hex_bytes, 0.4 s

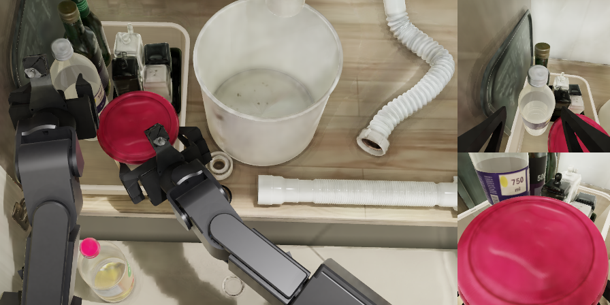R -130 927 434, -54 40 74, 81 0 59, 99. L -242 763 456, -13 40 91, 99 1 14, 61. Camera 1234, 0 91 42, 100 0 0

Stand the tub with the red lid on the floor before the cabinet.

7EF8017F18027FA82041885E8088758078007F861F
